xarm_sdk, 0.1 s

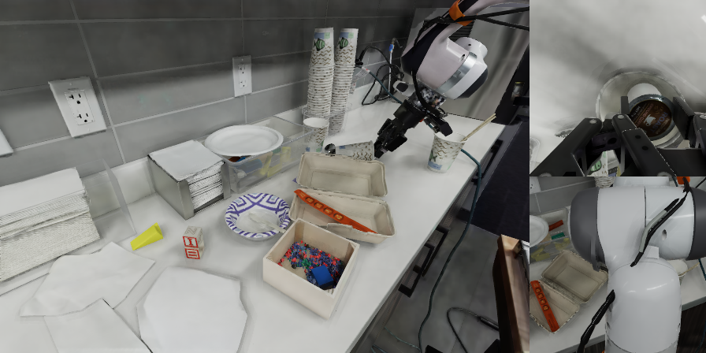R 477 -304 60, 43 19 -88, -41 91 -1, 44. Camera 376 502 430, 46 -71 -54, -84 -55 0
arm.set_servo_cartesian([477.5, -304.3, 59.9, -179.5, 27.9, -155.5])
arm.set_gripper_position(426)

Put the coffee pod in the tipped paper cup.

arm.set_servo_cartesian([488.6, -307.1, 53.0, -180.1, 27.7, -156.4])
arm.set_gripper_position(36)
